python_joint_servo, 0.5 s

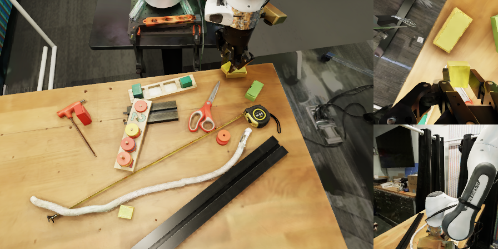R joints 3 9 25 -148 -11 155 91, 384 224 82, 0 0 -100, 80 60 -1, 27. Camera 864 103 642, -45 0 -89, -2 100 1
arm.servo_j([0.058, 0.153, 0.444, -2.582, -0.184, 2.713, 1.585])
arm.gripper.move(0.027)

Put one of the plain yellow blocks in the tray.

arm.servo_j([-0.145, 0.083, 0.281, -2.660, -0.084, 2.741, 1.367])
arm.gripper.move(0.000)
